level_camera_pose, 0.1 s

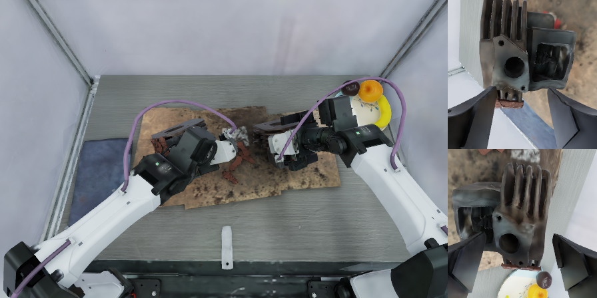R 189 662 359, -52 76 38, -20 -54 81, 86. L -110 655 315, 8 73 68, 36 61 -70, 62. Camera 842, -1 90 44, 100 1 0
R547666340448576538480446581086 L473664329508573568536561430062

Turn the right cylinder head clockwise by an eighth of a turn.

R547666344446566553485431571078 L474663321503573568553557437061
